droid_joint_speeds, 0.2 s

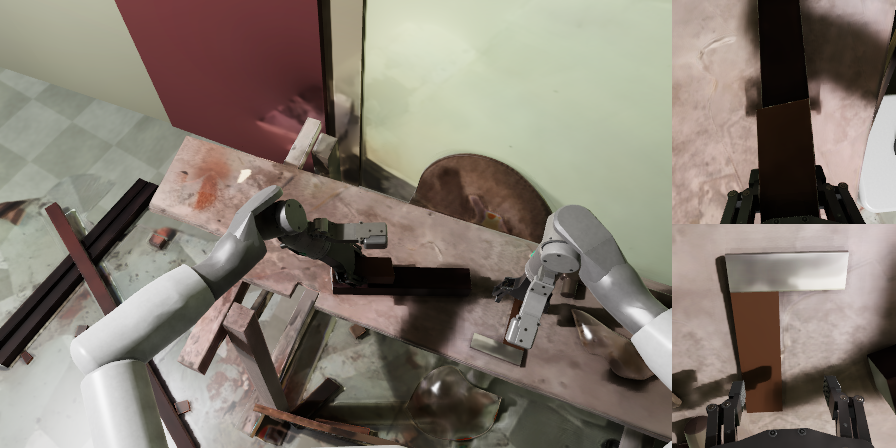R joints 89 58 -97 -86 -5 -40 80, 427 -320 56, -3 3 -100, 38 92 1, 65. L joints -88 24 99 -68 -49 26 -55, 503 -18 69, -2 -57 -82, -100 5 -2, 42. Camera 72 17 1081, 47 1 -88, -2 -100 -2

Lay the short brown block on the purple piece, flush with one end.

[0.00, 0.00, 0.00, 0.00, 0.00, 0.00, 0.00, 0.09, 0.02, 0.01, 0.00, -0.01, 0.01, -0.01, 0.01, 1.00]
